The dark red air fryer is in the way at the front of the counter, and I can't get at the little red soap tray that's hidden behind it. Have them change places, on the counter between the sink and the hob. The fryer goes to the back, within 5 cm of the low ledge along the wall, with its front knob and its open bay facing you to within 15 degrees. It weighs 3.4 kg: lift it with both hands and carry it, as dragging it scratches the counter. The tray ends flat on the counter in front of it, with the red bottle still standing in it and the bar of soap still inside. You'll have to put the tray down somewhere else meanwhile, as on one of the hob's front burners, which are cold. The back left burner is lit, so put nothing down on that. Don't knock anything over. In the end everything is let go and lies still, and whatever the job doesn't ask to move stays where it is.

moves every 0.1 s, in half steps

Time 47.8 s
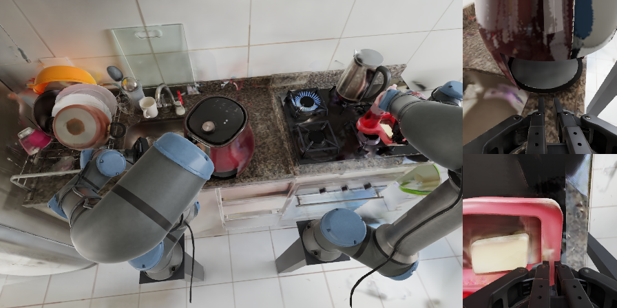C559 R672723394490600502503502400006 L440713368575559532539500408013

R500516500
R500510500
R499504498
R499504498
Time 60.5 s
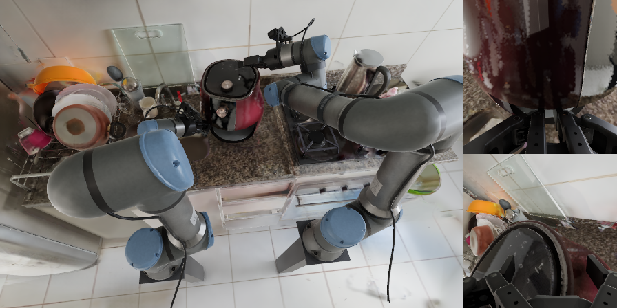C559 R509660447421550536561556556087 L475704408558559556570499429013

R495498519500490503500 L516486526503496500500
R495498525500490503500 L520486530503494500500
R495498519498492501500 L519484526
R493498516498492501500 L518486524506496501500
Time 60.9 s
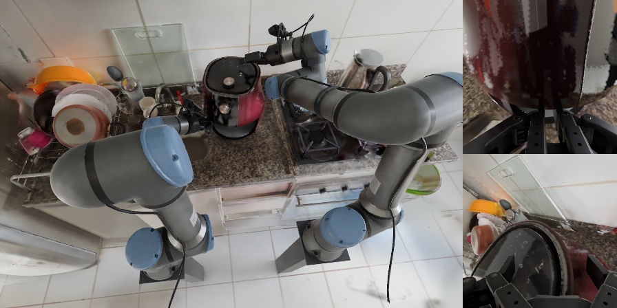C559 R509660453419549533558556559087 L477704412556559558573499431013

R494498518498490501500 L517484527506496501500
R495498525500490503500 L520484530506494501500
R494498518498490501500 L519482526
R493498516498490501500 L518484524504496499500
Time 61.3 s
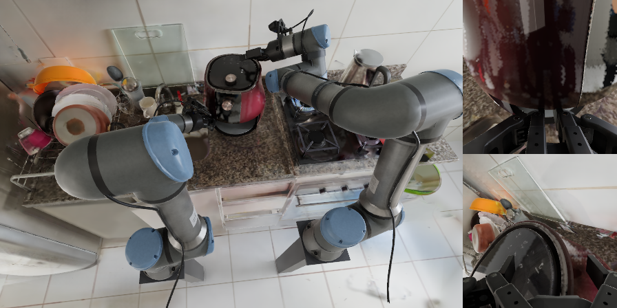C559 R510660458418549529556556561087 L479704416553559560575499434013

R495498519498490501500 L517484527504496499500
R494498524500490503500 L520484530504494499500
R495498519500492503500 L519482529506496501500
R493498516498492501500 L516484526506496501500
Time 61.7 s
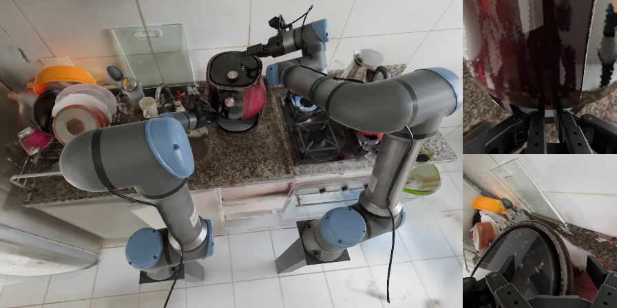C559 R510660462417549526553556564087 L481704420551559562578499437013

R495498519498492501500 L517482527506496501500
R495498525498490501500 L521482532504496499500
R495498519500492503500 L519482529504496499500
R493498516498492501500 L517482527504496499500
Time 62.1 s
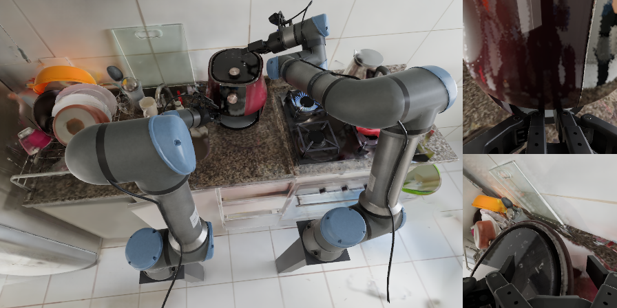C559 R511661468416549523551556565087 L483704424548559564580499440013

R494498518498492501500 L517482527506494501500
R494496524498490501500 L520480533506494501500
R495496522500492503500 L519480529506496501500
R493498519500490503500 L517482527504496499500
